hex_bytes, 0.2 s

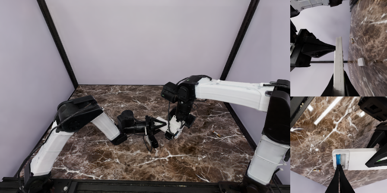R 150 527 394, 0 100 2, -78 -2 63, 0. L 87 547 430, 100 -3 6, 3 100 2, 17. Camera 657, -1 64 77, 100 1 0

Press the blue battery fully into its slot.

800800800800800800FFF7FA8038027F9805805FFF
